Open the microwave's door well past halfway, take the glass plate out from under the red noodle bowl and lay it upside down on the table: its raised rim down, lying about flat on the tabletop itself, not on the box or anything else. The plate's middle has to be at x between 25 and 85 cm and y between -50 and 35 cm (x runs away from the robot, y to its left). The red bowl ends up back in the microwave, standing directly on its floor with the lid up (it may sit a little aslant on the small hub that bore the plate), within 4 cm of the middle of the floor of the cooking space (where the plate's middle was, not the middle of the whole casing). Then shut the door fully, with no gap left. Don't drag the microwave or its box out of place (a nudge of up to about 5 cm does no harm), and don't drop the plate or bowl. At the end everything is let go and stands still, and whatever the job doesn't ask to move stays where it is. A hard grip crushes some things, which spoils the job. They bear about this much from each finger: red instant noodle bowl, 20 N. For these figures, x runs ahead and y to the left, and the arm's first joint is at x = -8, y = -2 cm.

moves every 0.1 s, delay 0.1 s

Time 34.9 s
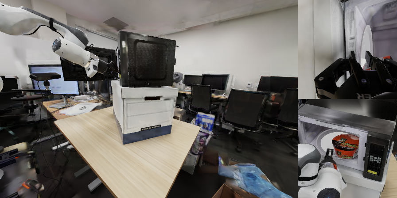C513 R450506437558537572540410514031e321449339

hold
hold
hold
hold
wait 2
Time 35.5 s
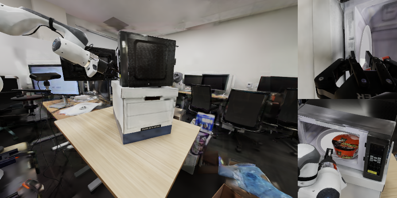C513 R450506437559537572540409514031e321450339

R499502499
R499502499
R498501499500501501488
R498501498500501501488
R498501498500501501484
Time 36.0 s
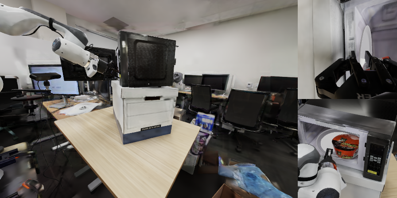C513 R450506438559537572540409514023e321450339

R497501498500501501493
R497500498500500501488
R498500498500500501494
R498500497499501501489
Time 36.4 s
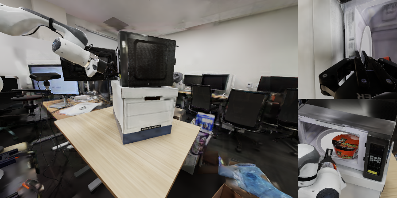C513 R449506438559537572540409514008e321450339

R498500497499501501494
R499499498499501500494
R499499498499500500495
R496498499
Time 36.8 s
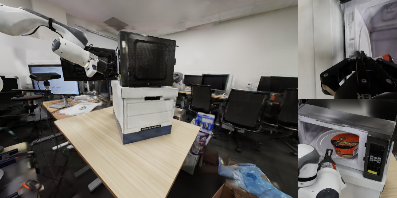C513 R449506437559537572540410513005e321450338

R493496499
R485495498
R478494496
R470495492498499498495
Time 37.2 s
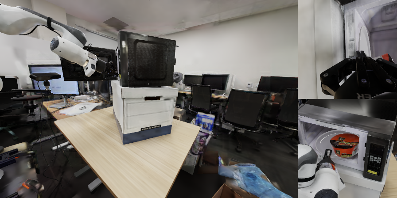C513 R447505437559537572541410514005e319450336

R464498488498498498495
R464500486497498497495
R466502485498499497495
R474504486498499497495
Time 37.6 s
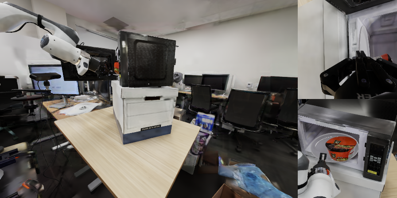C513 R438504435558538572540410515005e315450329

R482505488498500498495
R491505491
R497505494
R500505495
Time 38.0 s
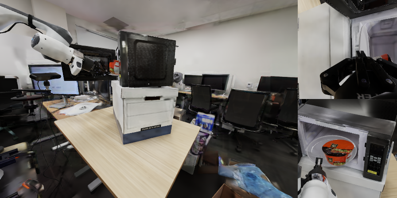C513 R432504432559537572539409515005e311452324

R501505496
R501505496498500499521
R501505496498500499521
R501505496498500499520
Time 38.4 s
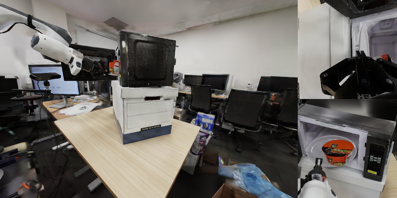C513 R431504432559537572539409515011e310453324

R501502498499500499510
hold
R500498502
R500498502
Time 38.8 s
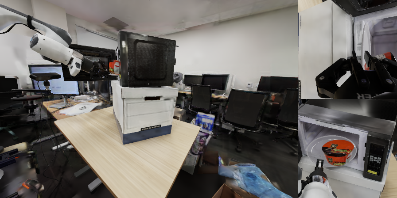C513 R432506431559538571538409517026e310453323

R500498502
R501499502
R501499502
R501499502
R496497498
R492495494
R488490481499499499500
R486485468499499498500
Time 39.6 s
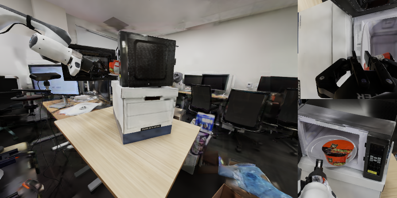C513 R431505430559538571537409517026e310453322

R489488470
R495490464498498498487
R503492460496498497487
R509492455496498497490
